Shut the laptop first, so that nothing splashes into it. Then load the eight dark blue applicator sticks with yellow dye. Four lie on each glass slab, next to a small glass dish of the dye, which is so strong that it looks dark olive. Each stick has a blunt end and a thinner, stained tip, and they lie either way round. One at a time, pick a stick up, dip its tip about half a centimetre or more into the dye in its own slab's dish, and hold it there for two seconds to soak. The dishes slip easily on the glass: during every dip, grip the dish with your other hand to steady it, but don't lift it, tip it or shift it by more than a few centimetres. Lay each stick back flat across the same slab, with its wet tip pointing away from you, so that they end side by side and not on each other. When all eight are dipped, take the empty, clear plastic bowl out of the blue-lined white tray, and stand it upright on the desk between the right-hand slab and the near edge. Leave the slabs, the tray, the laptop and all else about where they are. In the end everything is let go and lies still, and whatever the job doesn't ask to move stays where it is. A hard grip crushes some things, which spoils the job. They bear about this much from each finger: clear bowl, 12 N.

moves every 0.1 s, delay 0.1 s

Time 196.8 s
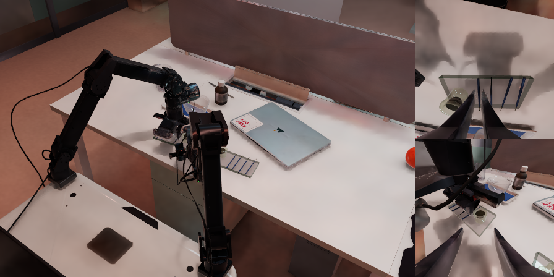C539 R489725521475528593596498526055 L478733535502600502411501545013

L498502499
L498501499
L498488499499499501500
L498475499
L499477501499478500500
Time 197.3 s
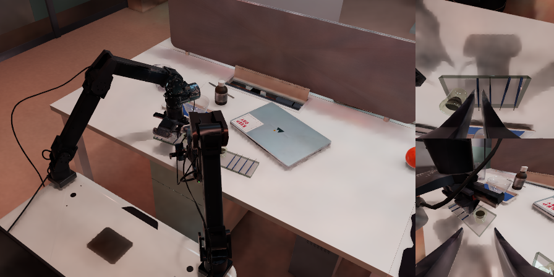C539 R489725521475528593596498526055 L477731535500600501411500545013

L498486503500458499500
L498494504499445499500
L499495505500440498500
L499496505500438498500
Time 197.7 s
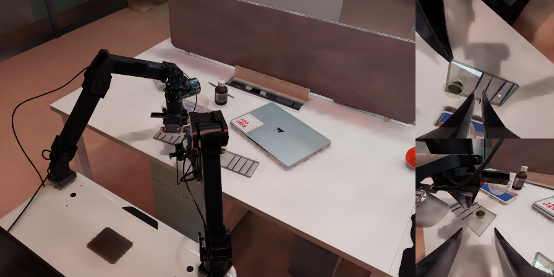C539 R489725521475528593596498526055 L477727536499600501400499497013

L500497505500438498500
L500496505500438498500
L500496505499438498500
L499498505499438498500
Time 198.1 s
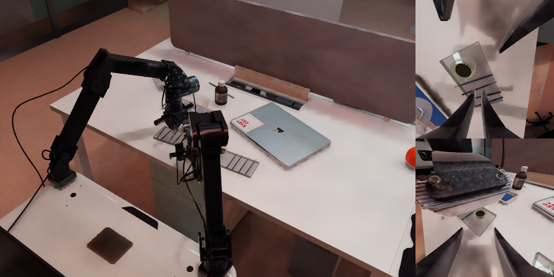C539 R489725521475528593596498526055 L475727538499600501431500428013

L500498504499438498500
L500499505499438498500
L500499505499438498500
L501498505499438498500
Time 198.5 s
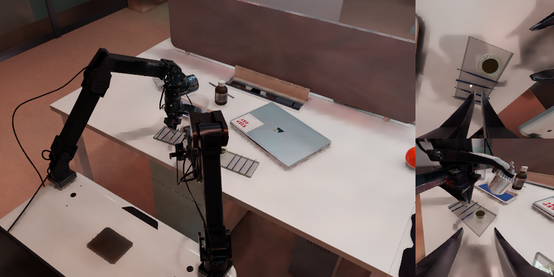C539 R489725521475528593596498526055 L474727539498600500500500400013

L501498505499438498500
L501498504499438498500
L501498504499439498500
L501503503500453498500
